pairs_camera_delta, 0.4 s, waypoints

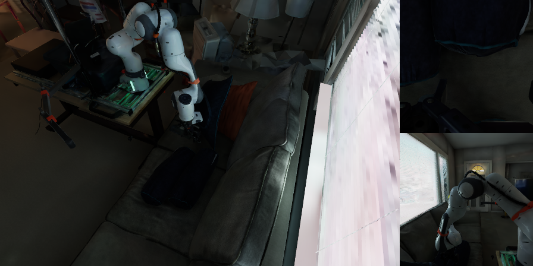R -72 37 1405, 1 63 78, -86 -39 32, 88. Camera 1449, 0 -64 -77

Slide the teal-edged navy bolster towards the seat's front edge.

position x=+8 y=+47 z=+53 rotation rx=-0.2 ry=+0.9 rz=+1.7
